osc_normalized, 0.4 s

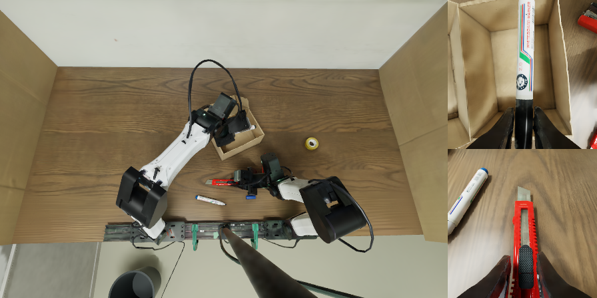R 187 -39 29, 4 84 -54, 100 -3 2, 22. L 348 -13 157, 24 -35 -91, -94 -32 -12, 15. Camera 38 33 903, 32 -4 -95, -1 -100 3

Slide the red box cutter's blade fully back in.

[0.003, 0.003, -0.038, -0.017, 0.037, 0.001, 0.57, 0.017, -0.008, -0.291, 0.089, 0.142, 0.014, 0.99]
